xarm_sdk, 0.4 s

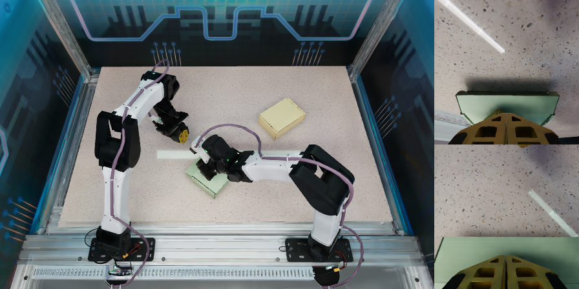R 283 65 49, 42 53 -73, 78 -62 0, 0. L 352 129 84, -30 -36 -88, 77 -63 -1, 0. Camera -167 7 946, 50 0 -86, 0 -100 0
right.set_servo_cartesian([282.9, 64.6, 49.0, -179.9, -43.0, 51.4])
right.set_gripper_position(0)
left.set_servo_cartesian([351.8, 128.9, 83.6, -179.5, 27.9, 51.0])
left.set_gripper_position(0)

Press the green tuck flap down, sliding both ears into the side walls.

right.set_servo_cartesian([288.0, 72.9, 55.0, -179.7, -45.0, 50.7])
left.set_servo_cartesian([351.9, 128.9, 83.6, -179.6, 27.9, 51.0])
